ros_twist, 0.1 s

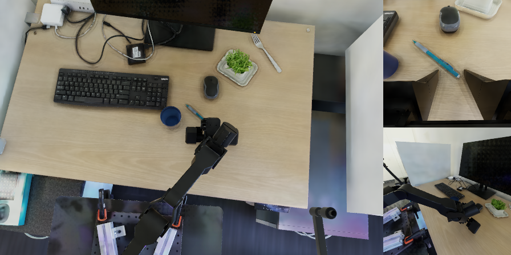R 634 -22 14, 56 32 -77, 48 -88 -1, 50. Camera 365 -95 1158, 20 12 -97, 50 -86 0

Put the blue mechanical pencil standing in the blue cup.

twist: {linear: {x: -0.016, y: 0.013, z: -0.017}, angular: {x: 0.03, y: 0.08, z: 0.01}}
gripper: {position: 0.050}
